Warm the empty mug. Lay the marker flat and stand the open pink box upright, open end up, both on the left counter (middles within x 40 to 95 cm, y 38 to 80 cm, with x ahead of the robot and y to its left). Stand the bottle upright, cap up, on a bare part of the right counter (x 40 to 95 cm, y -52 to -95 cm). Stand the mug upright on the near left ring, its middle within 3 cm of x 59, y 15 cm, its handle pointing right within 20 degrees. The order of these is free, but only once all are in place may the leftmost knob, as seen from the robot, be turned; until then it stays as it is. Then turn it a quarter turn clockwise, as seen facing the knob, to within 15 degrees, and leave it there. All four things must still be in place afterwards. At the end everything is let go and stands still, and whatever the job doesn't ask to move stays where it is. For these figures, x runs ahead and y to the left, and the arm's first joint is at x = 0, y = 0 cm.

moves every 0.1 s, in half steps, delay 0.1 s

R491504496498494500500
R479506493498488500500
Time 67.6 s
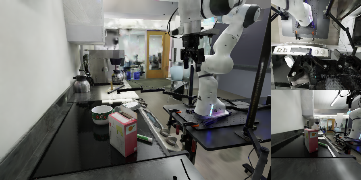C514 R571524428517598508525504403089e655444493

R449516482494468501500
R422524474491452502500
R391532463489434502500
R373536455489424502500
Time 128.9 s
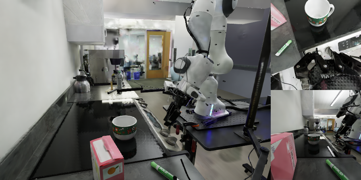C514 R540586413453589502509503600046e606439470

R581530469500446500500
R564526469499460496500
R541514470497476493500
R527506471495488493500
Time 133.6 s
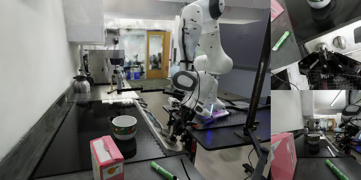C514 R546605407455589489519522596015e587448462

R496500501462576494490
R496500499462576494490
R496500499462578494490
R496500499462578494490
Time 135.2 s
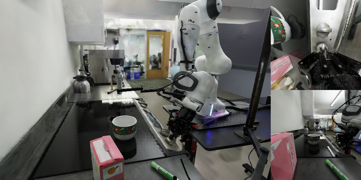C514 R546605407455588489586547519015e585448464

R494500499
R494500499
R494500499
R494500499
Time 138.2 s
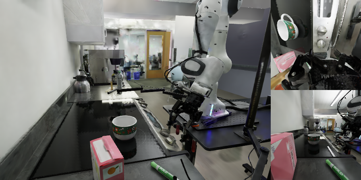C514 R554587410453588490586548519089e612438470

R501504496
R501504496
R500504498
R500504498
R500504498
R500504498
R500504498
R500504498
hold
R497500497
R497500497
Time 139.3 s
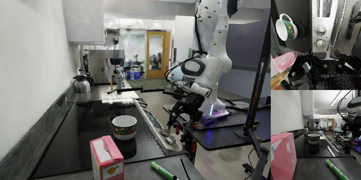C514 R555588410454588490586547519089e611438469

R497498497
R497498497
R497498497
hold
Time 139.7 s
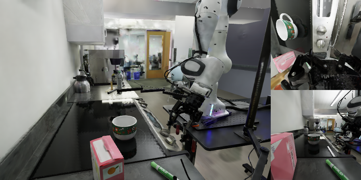C514 R555588409454588489586548519089e611438469

done
